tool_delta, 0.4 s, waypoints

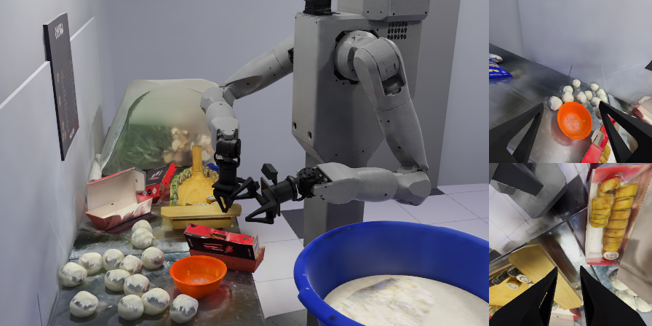R -58 775 1704, -4 100 3, -35 1 -94, 37. L -7 641 1408, -90 19 -39, -43 -27 86, 89. Camera 919, 0 34 94, 100 0 0

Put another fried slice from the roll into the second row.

R552578555495478487499 L500500500
